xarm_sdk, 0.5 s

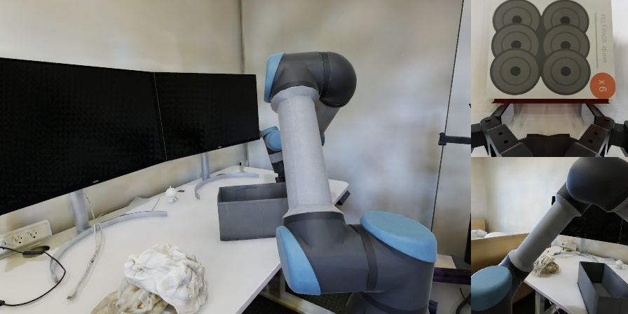R 349 -548 14, -31 2 -95, 6 100 0, 85. Camera 54 494 441, 46 -86 -23, -89 -46 -5
arm.set_servo_cartesian([349.2, -548.0, 14.5, -179.9, -18.3, 176.7])
arm.set_gripper_position(849)

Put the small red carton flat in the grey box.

arm.set_servo_cartesian([310.3, -551.5, 16.9, -180.0, -18.1, 168.5])
